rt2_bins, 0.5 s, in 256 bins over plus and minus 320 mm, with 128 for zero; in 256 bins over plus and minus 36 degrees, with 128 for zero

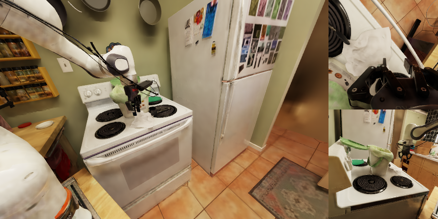R 450 76 120, -1 -3 -100, -93 -37 2, 49. Camera 83 -403 392, 73 54 -43, 56 -82 -9

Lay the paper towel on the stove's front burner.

0 128 128 125 127 128 131 124
